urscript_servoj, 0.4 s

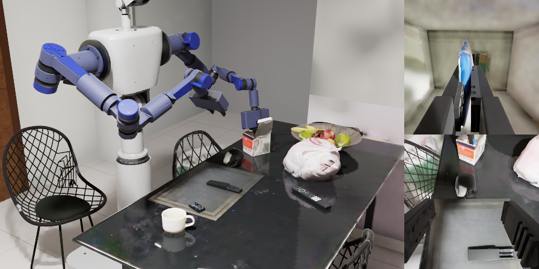R joints -28 91 23 -89 68 66 -11, 358 157 315, -1 71 -70, 100 1 0, 50. L joints 80 39 -62 -108 -48 78 -6, 350 546 73, 17 -9 -98, -43 -90 1, 4. Camera 1347 -1410 891, -53 78 -34, 83 56 0
servoj([-0.4904, 1.5952, 0.4088, -1.5573, 1.1918, 1.1577, -0.1988]) # right
rq_move(99) # right
servoj([1.4029, 0.6852, -1.0776, -1.8922, -0.8336, 1.3656, -0.1090]) # left
rq_move(243) # left

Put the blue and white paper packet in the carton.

servoj([-0.4895, 1.5958, 0.4116, -1.5575, 1.1953, 1.1578, -0.2000]) # right
servoj([1.4035, 0.6915, -1.0727, -1.8856, -0.8260, 1.3572, -0.1069]) # left
rq_move(255) # left
